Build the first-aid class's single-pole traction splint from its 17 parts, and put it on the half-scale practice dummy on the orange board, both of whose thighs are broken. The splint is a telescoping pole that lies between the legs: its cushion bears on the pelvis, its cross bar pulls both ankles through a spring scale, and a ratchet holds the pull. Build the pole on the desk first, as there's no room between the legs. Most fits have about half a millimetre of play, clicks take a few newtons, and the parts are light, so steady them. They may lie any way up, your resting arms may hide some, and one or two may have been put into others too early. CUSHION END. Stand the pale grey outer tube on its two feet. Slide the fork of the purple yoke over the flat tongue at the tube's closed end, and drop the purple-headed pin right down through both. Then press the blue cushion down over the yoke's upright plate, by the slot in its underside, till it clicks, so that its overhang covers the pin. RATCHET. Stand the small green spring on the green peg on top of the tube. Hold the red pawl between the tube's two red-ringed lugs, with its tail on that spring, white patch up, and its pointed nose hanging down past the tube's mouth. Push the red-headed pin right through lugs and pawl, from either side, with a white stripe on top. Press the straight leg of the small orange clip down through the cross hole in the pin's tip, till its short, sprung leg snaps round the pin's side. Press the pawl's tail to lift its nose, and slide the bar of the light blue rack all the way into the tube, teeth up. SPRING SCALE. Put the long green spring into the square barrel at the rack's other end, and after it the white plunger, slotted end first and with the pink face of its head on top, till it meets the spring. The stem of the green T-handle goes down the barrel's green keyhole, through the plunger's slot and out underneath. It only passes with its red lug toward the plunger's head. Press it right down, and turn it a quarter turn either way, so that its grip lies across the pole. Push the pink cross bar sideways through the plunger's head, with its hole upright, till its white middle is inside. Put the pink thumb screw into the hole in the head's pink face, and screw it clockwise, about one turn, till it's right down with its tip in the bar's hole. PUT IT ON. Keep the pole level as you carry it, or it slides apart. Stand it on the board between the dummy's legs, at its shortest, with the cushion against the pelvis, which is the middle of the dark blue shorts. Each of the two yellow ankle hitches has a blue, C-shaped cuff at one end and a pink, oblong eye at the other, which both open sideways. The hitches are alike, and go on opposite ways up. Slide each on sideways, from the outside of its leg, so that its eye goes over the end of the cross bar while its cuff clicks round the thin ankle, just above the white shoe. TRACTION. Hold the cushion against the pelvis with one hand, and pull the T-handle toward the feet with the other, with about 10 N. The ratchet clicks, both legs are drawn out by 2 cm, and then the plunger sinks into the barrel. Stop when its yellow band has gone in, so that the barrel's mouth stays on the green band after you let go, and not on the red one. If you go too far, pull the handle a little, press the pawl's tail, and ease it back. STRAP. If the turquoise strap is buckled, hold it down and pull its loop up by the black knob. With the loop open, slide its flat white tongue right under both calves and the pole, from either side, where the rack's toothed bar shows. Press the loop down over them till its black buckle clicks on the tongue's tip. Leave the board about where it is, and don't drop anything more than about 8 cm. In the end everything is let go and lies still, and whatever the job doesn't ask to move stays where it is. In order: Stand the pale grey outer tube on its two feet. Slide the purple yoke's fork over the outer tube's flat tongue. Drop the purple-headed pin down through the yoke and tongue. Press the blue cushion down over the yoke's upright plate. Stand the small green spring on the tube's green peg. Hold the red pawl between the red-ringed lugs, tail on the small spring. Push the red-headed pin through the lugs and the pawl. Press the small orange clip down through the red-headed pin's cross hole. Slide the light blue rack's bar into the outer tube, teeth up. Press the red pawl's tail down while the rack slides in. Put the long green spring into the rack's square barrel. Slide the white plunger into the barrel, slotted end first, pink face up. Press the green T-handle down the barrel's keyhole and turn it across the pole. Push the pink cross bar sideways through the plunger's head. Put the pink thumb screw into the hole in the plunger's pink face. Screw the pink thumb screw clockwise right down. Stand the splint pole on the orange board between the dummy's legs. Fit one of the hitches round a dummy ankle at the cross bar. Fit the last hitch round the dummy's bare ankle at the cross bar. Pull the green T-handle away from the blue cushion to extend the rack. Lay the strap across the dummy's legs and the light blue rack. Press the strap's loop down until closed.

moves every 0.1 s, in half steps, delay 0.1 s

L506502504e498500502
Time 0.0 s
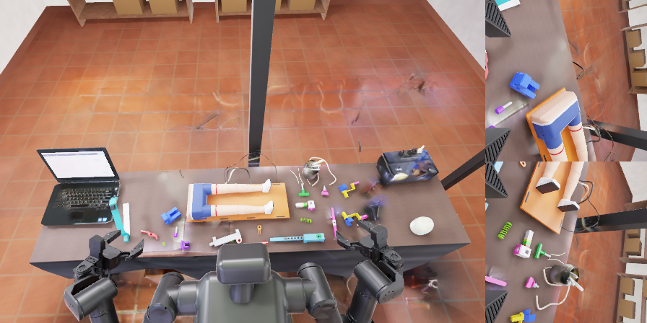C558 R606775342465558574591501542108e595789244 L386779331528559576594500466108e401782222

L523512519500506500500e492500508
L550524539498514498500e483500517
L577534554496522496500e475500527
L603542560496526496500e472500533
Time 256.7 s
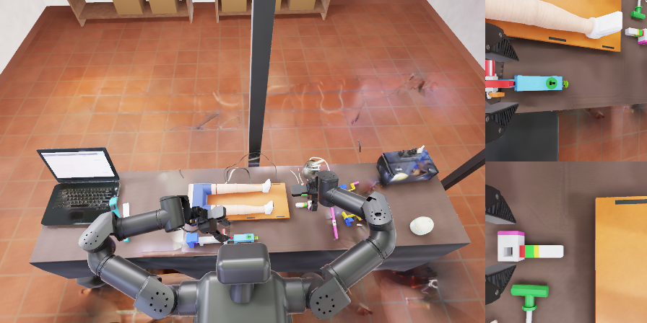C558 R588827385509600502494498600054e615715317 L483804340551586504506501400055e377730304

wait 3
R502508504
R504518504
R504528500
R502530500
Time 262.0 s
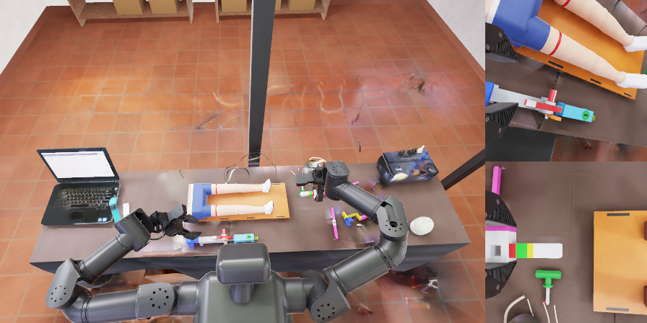C558 R589801386508600503494498600044e618707310 L444801343553582522538501407055e365735262

L482500491e501498474
L498500496
hold
hold
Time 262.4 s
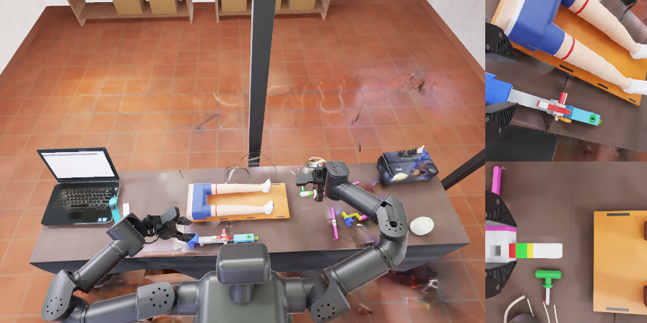C558 R589801386508600503494498600044e618707310 L442801342552582524539501408055e366735256

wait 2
R484500501500498504490e498500504
R436494500499496512490e489496515
R376488495497494520490e476492531
R327484482495490526490e466492542
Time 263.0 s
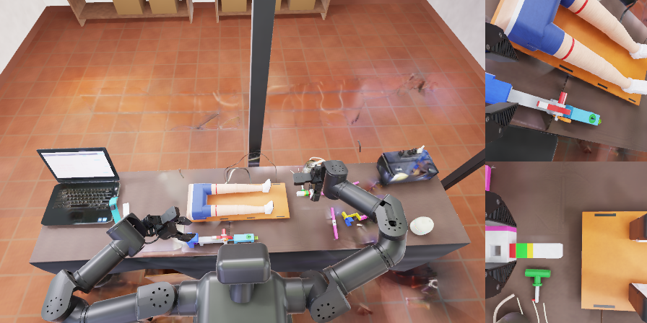C558 R577800386500600502493498600044e616706313 L442801342553582524539501408055e366735256

R300482465490486530490e459494548
R297482445488486531490e457498548
R315482434486486527490e460502542
R355484434485488521490e466504534
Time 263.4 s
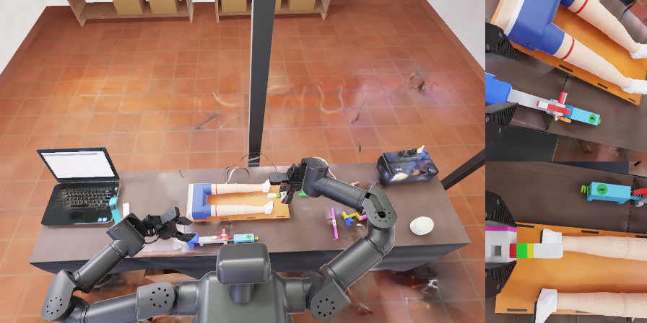C558 R538795376479598494485503599044e609706320 L442801342553582524539501408055e366735256

R410490453489492513490e479504523
R465498480496496506490e491504510
R490502493
R496502498
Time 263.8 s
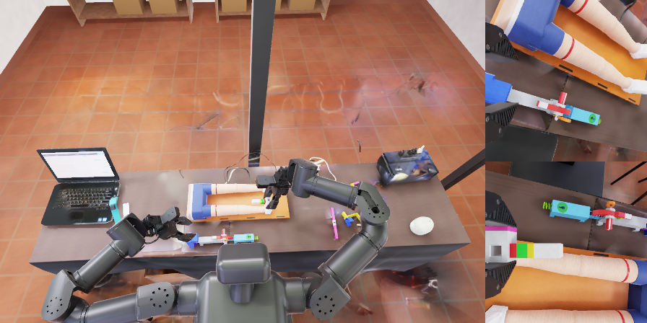C558 R527794371474596489481506598044e605706324 L442801342553582523539501408055e366735256

R498502498
R498502498
R498502498
hold
R469504486496502506490e491508510
R404508459487504517490e474526531
R362506430479506525490e462544544
R383504434479504521490e468542538
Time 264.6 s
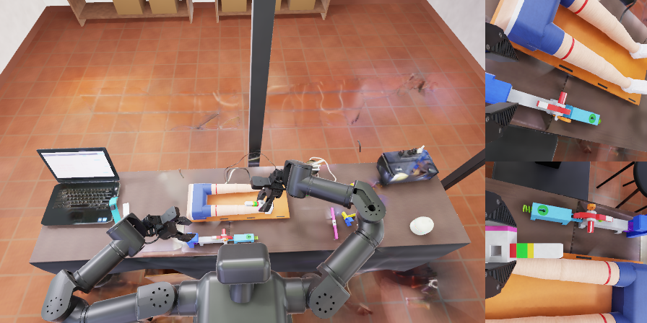C558 R510794363463591482483512598044e603709327 L442801342553582523539501408055e366735256

R446502465489500509490e483524519
R488500493
hold
hold
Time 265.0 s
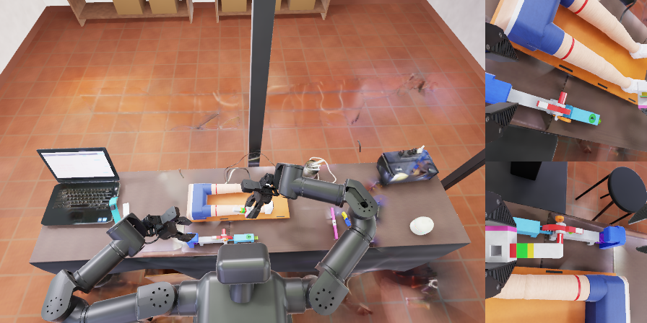C558 R503794359459589478482516597044e600713331 L442801342553582523539501408055e366735256

hold
L504498504502500500500e500500502
L513494517510504497500e500502504
L528486532520510493500e500506508
L538480540529516492500e499508512
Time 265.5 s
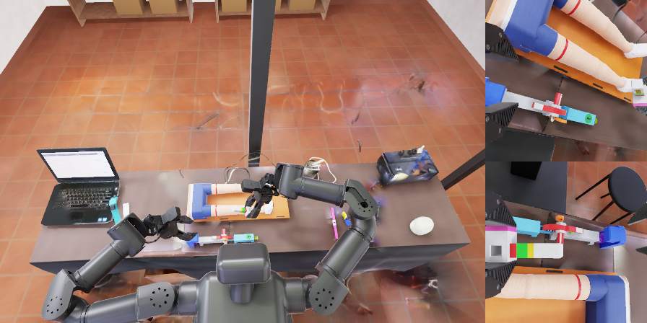C558 R503794359459589478483516597044e600713331 L445799345556578527535507407055e366735257

L548472541533520490500e499508514
L554470535535522486500e499508514
L557468523537524486500e499510514
L556468509535526486500e499508512
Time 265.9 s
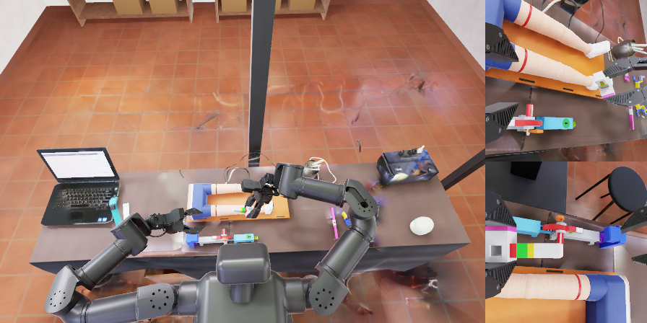C558 R503794359459589478483516597044e600713331 L456792352568564536521530407055e365737260

L552468497531526486500e499508514
L543476490525522489500e499506512
L531484488517516491500e500504508
L519490491510510495500e500504506
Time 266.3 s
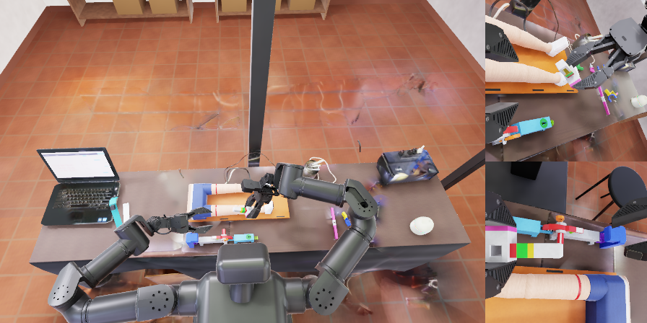C558 R503794359459589478483516597044e600713331 L466786349579551534509545411055e365738262

L504498500e500502502
L500500504
L498500504
hold
